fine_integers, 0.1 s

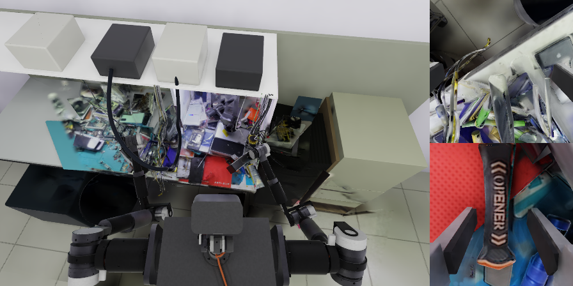R 532 -105 19, 25 23 -94, 65 -76 -1, 38. L 464 423 76, -2 0 -100, 66 75 -1, 82. Camera -85 6 1244, 53 0 -84, 1 -100 0
53185,-10468,1879,-27928,-10255,-4841,3777,46385,42306,7575,-11059,-29176,56,8185

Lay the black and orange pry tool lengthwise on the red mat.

53206,-10426,1704,-27961,-10255,-4790,3700,46255,42123,7379,-11073,-29174,90,8185
